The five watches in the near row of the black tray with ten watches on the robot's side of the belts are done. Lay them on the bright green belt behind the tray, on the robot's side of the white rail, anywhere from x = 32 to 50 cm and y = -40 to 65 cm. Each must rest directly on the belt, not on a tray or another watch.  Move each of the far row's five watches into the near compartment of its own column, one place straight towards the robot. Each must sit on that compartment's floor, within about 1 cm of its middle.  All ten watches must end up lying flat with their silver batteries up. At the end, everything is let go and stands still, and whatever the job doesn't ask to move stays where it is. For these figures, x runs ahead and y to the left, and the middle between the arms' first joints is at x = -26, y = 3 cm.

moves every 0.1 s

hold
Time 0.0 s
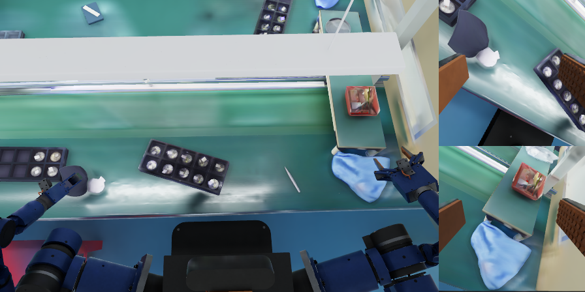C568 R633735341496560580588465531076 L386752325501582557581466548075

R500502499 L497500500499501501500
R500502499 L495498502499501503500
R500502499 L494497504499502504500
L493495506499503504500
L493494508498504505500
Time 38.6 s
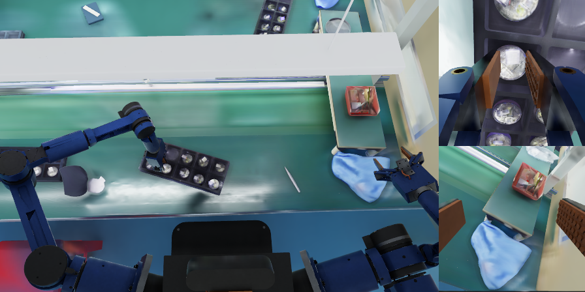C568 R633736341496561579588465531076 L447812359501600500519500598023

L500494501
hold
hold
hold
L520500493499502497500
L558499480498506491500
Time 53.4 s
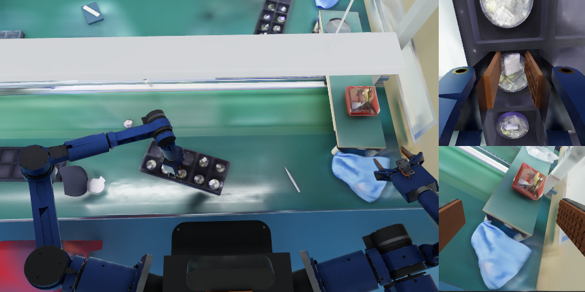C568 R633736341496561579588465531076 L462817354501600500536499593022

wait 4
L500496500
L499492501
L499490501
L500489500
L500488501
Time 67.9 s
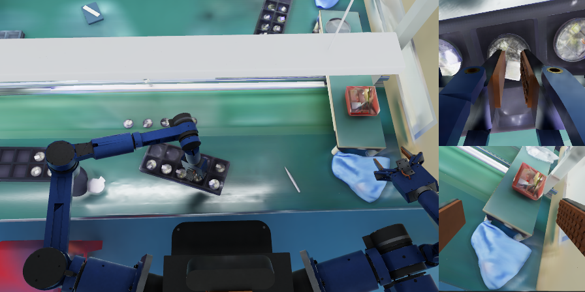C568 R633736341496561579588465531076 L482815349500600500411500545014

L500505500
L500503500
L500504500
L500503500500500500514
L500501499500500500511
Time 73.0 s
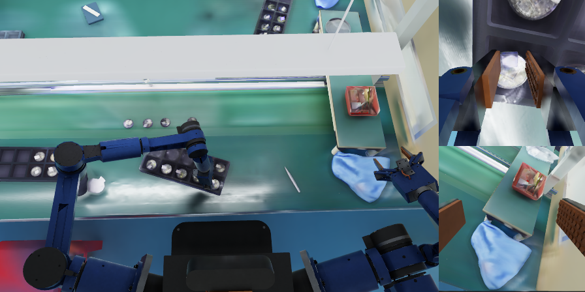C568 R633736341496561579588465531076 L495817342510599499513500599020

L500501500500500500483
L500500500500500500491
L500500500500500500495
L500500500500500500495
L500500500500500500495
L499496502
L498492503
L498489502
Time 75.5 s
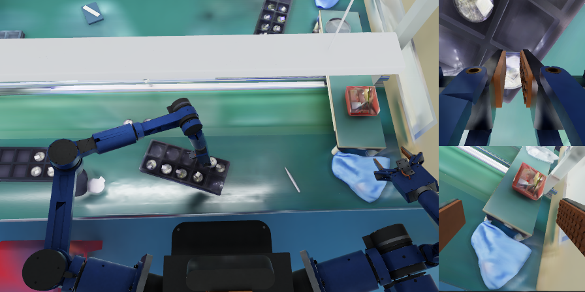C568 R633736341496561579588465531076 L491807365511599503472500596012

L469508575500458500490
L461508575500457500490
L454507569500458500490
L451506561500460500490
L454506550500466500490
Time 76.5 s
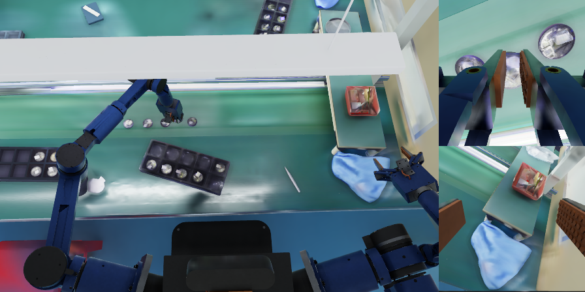C568 R633736341496561579588465531076 L459811409504599511405500530012

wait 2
L500505500
L500510501
L500511500
L500510499
L500506500
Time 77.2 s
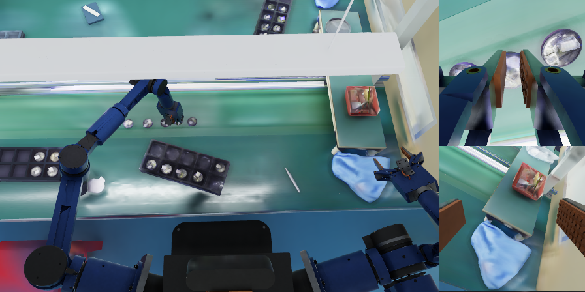C568 R633736341496561579588465531076 L458816408504599510405500530012

L500506500
L500508500
L500507499
L500505499
L500505500
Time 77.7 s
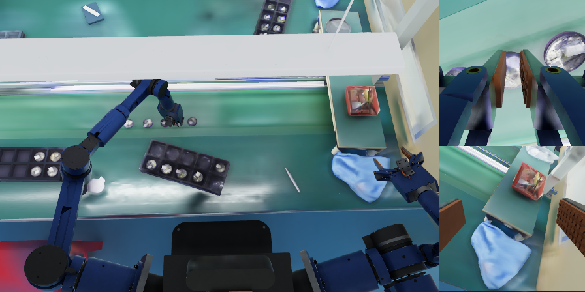C568 R633736341496561579588465531076 L458819408504599510405500530012

L500503500500500500519
L500501500500500500519
L500500500500500500515
hold
hold
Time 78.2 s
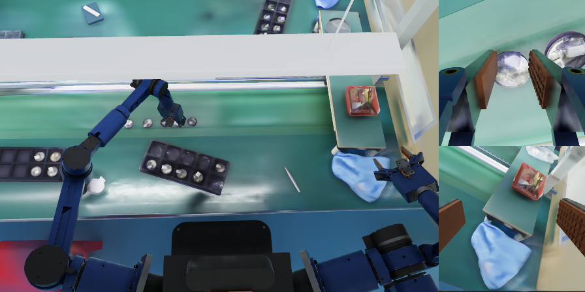C568 R633736341496561579588465531076 L459820408504599510405501530029

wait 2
L499496501
L499491502
L500490501
L500491500
L500491500
L500490501
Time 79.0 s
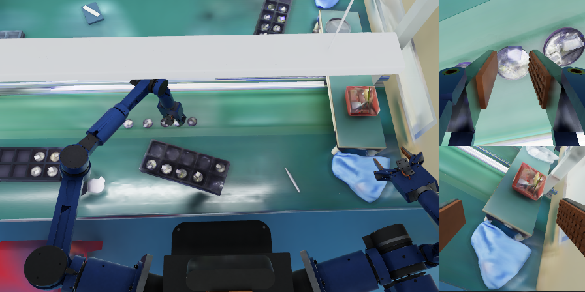C568 R633736341496561579588465531076 L459815408504599510405500531029

L500494501
hold
hold
hold
L505500496
L518499488501501501500
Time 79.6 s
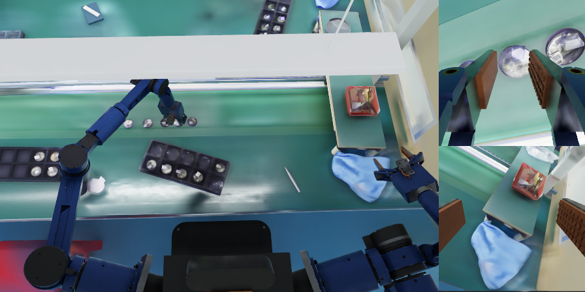C568 R633736341496561579588465531076 L461814407504599510405500530029

L533498477
L544497466502502500500
L551497456503503500500
L553496448503503500500
L552495443503504499500
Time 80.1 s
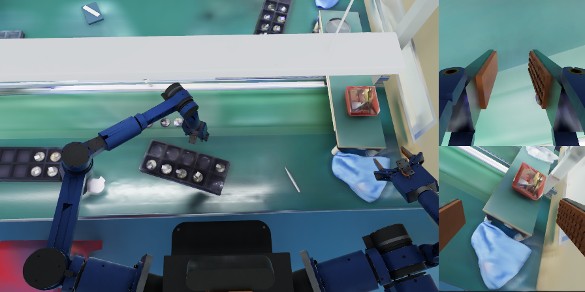C568 R633736341496561579588465531076 L485812385503599514405498532029

L546494442503504498500
L538494444503504498500
L529495451503504498500
L520497462502502498500
L511498477
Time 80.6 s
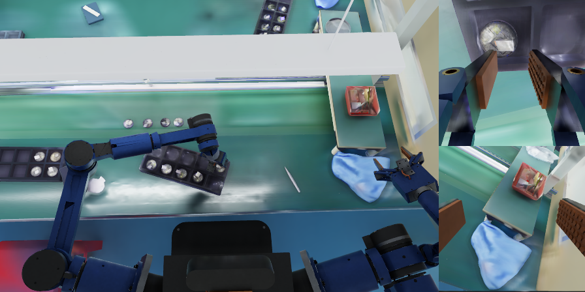C568 R633736341496561579588465531076 L502810360508598519407500536029

L504499491
hold
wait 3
L500503499501497500500
L499506499501493500500
L500509499500496500500
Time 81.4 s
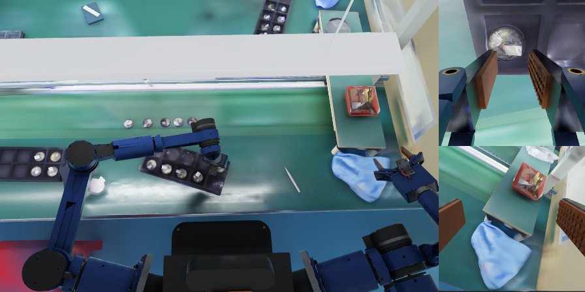C568 R633736341496561579588465531076 L503811359507598521405500531029

L501510499
L500506499
L500506500
L500508500
L500507500
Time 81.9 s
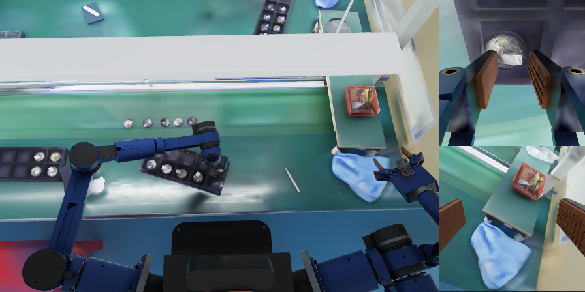C568 R633736341496561579588465531076 L503815359507598520405500531029

L500505500
L500502500500500500479
L500501500500500500479
L500500500500500500488
L500500500500500500493
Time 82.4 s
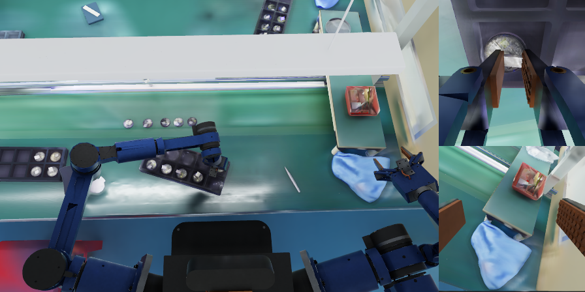C568 R633736341496561579588465531076 L503816359507598520405500531016

L500500500500500500493
L500500500500500500493
L498496500
L497491500
L497489501
L499488501
L500487501
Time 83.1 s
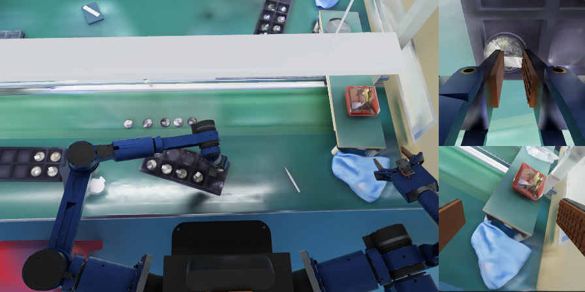C568 R633736341496561579588465531076 L503812358507598520405501531016

L500487500
L500493500
hold
hold
hold
L498500495
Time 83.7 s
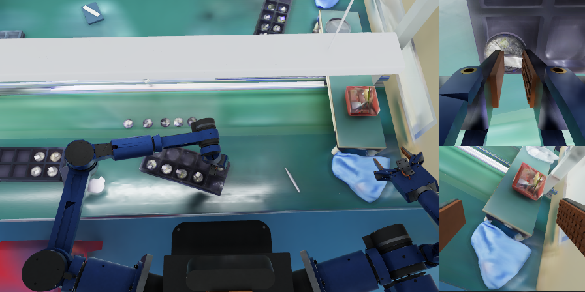C568 R633736341496561579588465531076 L503809358507598520405501532016

L496500491
L495500489
L495500489
L496500489
L496500489
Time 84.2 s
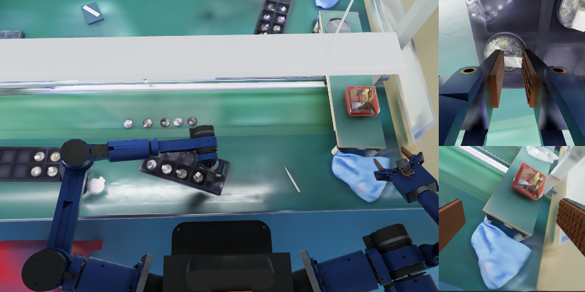C568 R633736341496561579588465531076 L501809351507598520405501532016

L495500489
L495500489
L495500490
L495499489
L495501489
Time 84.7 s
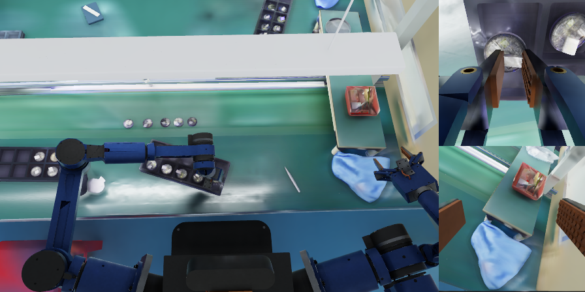C568 R633736341496561579588465531076 L498809345507598520405501532016

L495504489
L497508491
L500510494
L501506497
L500506500
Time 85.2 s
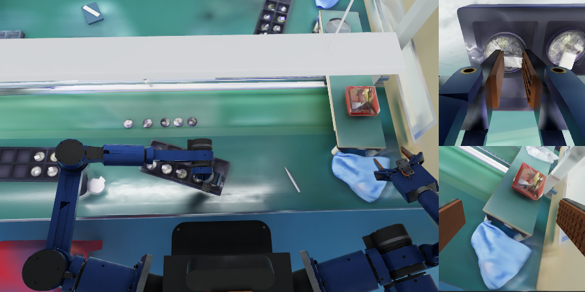C568 R633736341496561579588465531076 L496812343507598520405500531016

L500509500
L500509500
L500505500
L500504499
L500505500
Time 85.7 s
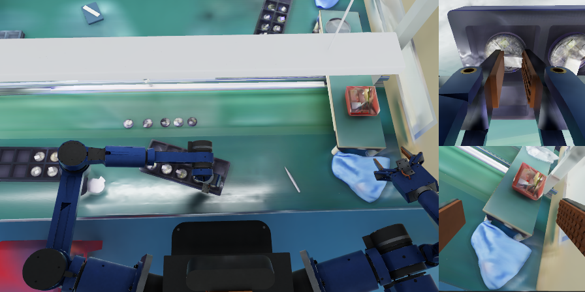C568 R633736341496561579588465531076 L496816343507598520405500531016

L500503500500500500514
L500501500500500500509
L500500500500500500505
hold
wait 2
L500496500
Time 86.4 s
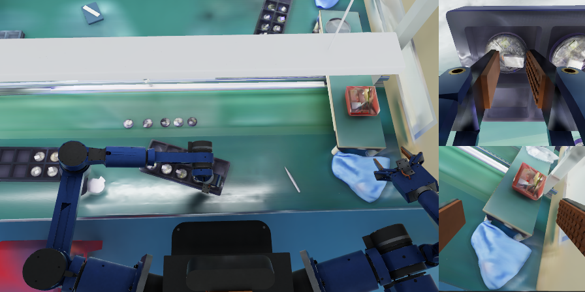C568 R633736341496561579588465531076 L496816343507598520405500531025

L499492501
L499490502
L500489501
L500489500
L500489500
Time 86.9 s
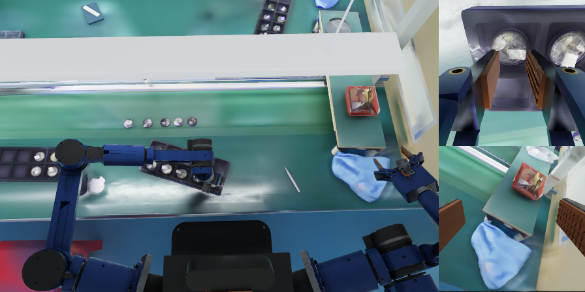C568 R633736341496561579588465531076 L497811343507598520405501531025

L500494501
hold
hold
hold
L499494498500500500540
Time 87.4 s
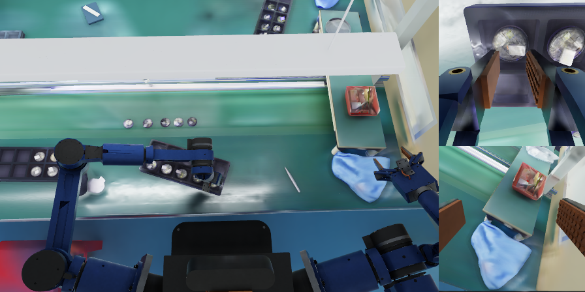C568 R633736341496561579588465531076 L497810342507598520405501532030

L498489496500500500540
L498487496500500500538
L498492497500500500520
L498492498500500500509
L498488496
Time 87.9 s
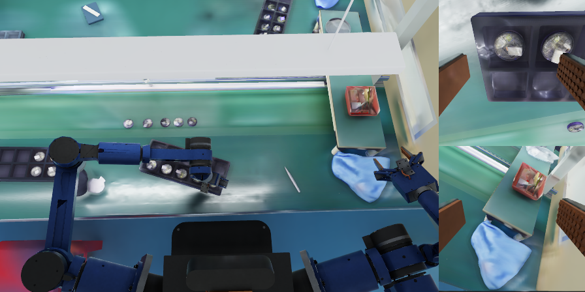C568 R633736341496561579588465531076 L496804340507598520405501532074

L498487496
L498491498
L498491498
L498489497
L498488496
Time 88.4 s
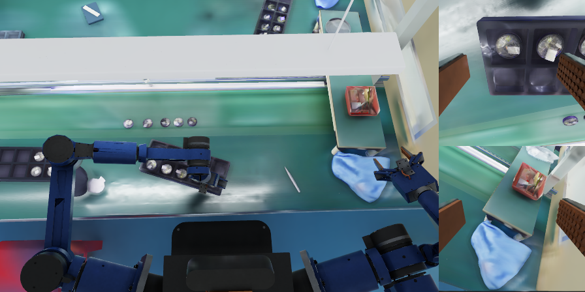C568 R633736341496561579588465531076 L495798338507598520405501532074

L498492497
L498491498
L497488497
L498487496
L499492498
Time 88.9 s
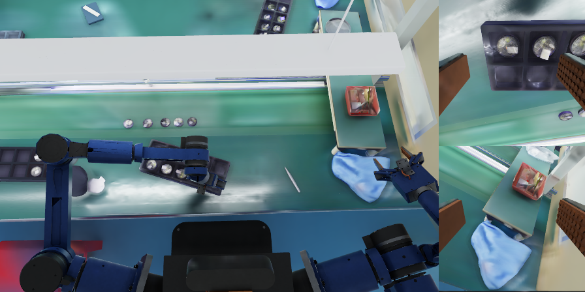C568 R633736341496561579588465531076 L494793336507598520405501532074

L500497500
hold
hold
hold
hold
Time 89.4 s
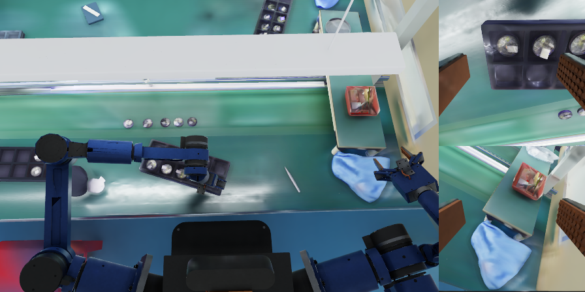C568 R633736341496561579588465531076 L493793336507598520405501532074

hold
hold
hold
hold
hold
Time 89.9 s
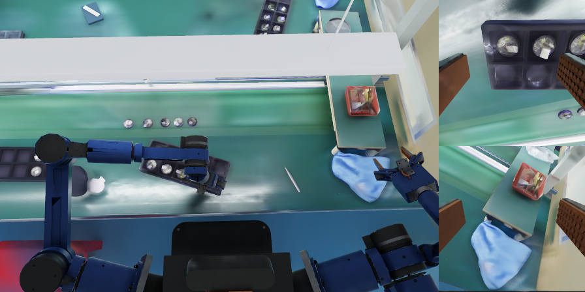C568 R633736341496561579588465531076 L493793336507598520405501532074

hold
hold
hold
hold
hold
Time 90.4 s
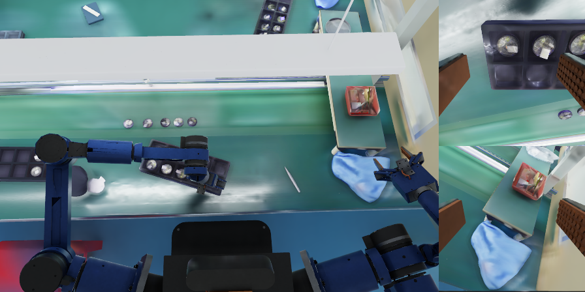C568 R633736341496561579588465531076 L493793336507598520405501532074

done
